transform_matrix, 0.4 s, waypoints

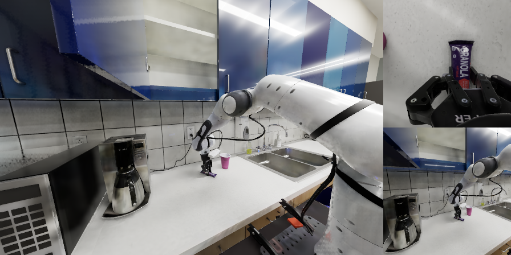R 650 25 14, -19 -12 -98, -52 85 0, 38. Camera -48 442 497, 92 -37 -13, -38 -93 -4
matrix: -0.831 -0.525 -0.186 0.650 -0.512 0.851 -0.116 0.025 0.220 -0.001 -0.976 0.014; gripper: 0.038

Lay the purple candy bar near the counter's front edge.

matrix: -0.830 -0.523 -0.193 0.649 -0.510 0.852 -0.116 0.026 0.225 0.002 -0.974 0.055; gripper: 0.000
